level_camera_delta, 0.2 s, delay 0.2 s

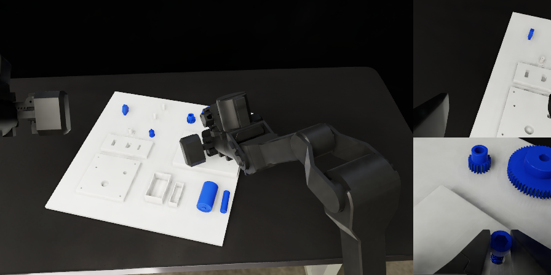R 9 666 625, -33 58 74, 91 -1 41, 9. L -298 430 455, -7 63 77, 100 2 8, 57. Camera 716, -1 73 68, 100 1 0

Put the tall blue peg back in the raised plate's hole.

R501504501499500499491 L500500500500500500501
